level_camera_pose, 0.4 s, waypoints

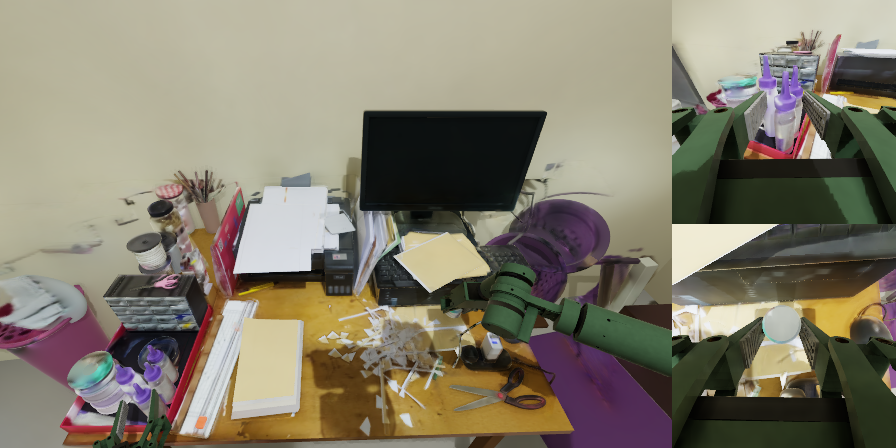R 322 729 534, 2 89 45, 100 0 -3, 42. L -389 669 267, -37 21 90, 92 0 38, 47. Base. Camera 802, 0 63 78, 100 0 0
R580682384502589545600500497042 L403667317463521590592500538047 B500500500

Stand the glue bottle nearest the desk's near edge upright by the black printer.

R581687385502589545600500497037 L401669321463521590592500538044
